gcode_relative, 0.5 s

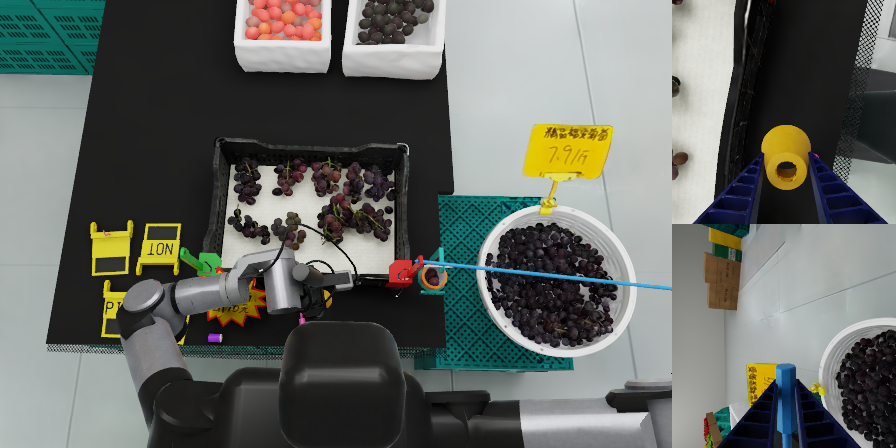R 258 -790 342, 76 -42 -49, -54 1 -84, 17. L 269 10 157, 3 -32 -95, -98 -19 3, 41. Camera 79 -8 1394, 29 -1 -96, 1 -100 2

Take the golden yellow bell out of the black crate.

T1 G91 G1 X0.0 Y0.0 Z0.0 A0.0 B0.0 C0.0 S0.0
T2 G91 G1 X-27.5 Y-47.8 Z-78.6 A2.5 B-0.9 C-25.6 S24.4
